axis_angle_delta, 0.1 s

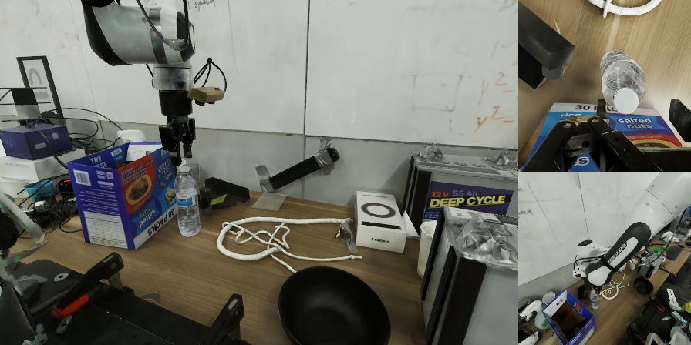R 483 216 227, -2 1 -100, -96 -28 1, 60. Camera 1 -245 416, 84 42 -34, 44 -90 -3

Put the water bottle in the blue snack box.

position: 0.6 0.4 -1.8; rotation: -0.60 -0.59 -0.54 1.4; gripper: 6.0
